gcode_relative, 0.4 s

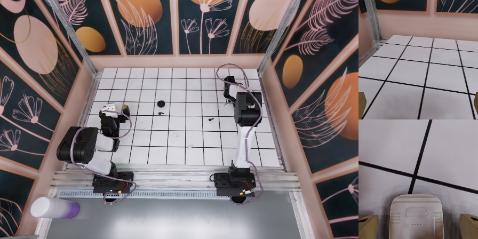R 455 -419 17, 15 -66 -74, -97 -24 2, 70. L 360 324 118, 97 17 -15, 17 -99 1, 93. Camera -186 -53 947, 49 2 -87, 1 -100 -2

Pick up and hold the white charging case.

T1 G91 G1 X-0.3 Y-0.8 Z0.0 A0.0 B0.0 C0.0 S30.8
